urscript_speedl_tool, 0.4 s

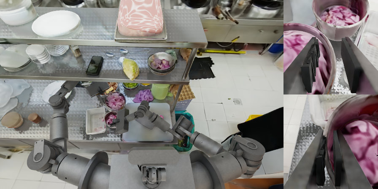R -229 1069 415, -74 67 -1, -1 1 100, 7. L -289 1014 594, 44 64 -63, -81 -1 -58, 23. Camera 1184, 0 84 55, 100 0 0

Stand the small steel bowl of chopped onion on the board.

speedl(in_tool([0.009, -0.001, -0.009, 0.00, 0.00, 0.00]), a=5) # right
rq_move(255) # right
speedl(in_tool([0.000, 0.000, 0.000, 0.00, 0.00, 0.00]), a=5) # left
rq_move(196) # left
